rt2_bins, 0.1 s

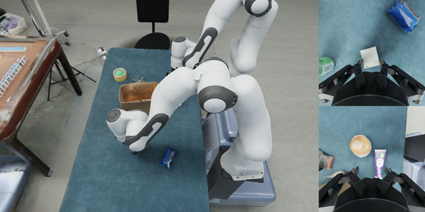R 346 -222 84, -2 9 -100, -99 10 3, 85. L 543 238 41, -17 -5 -98, -46 89 3, 52. Camera 344 744 1101, 7 -60 -79, -99 -12 0

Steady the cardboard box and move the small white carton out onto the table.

0 125 128 126 125 128 128 0 128 128 126 128 128 128 218
